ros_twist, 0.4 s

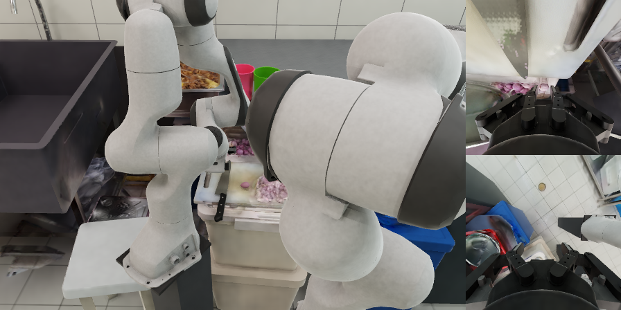R 329 -232 292, -2 -2 -100, -100 -1 2, 85. L 380 382 37, 59 42 -69, -58 81 -1, 30. Camera -434 -312 829, 63 49 -60, 61 -79 0

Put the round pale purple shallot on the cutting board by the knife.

right_twist: {linear: {x: 0.000, y: 0.000, z: 0.000}, angular: {x: 0.00, y: 0.00, z: 0.00}}
right_gripper: {position: 0.085}
left_twist: {linear: {x: 0.027, y: 0.020, z: -0.005}, angular: {x: 0.00, y: 0.00, z: 0.00}}
left_gripper: {position: 0.030}
